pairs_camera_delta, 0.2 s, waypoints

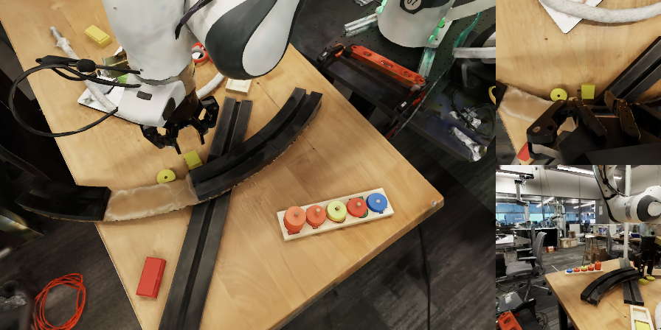R -115 -44 638, 2 47 88, 90 -40 20, 41. Camera 606, -1 -45 -89

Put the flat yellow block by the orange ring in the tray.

position x=-5 y=+2 z=+5 rotation rx=+1.2 ry=-0.9 rz=-0.1 grip=-1
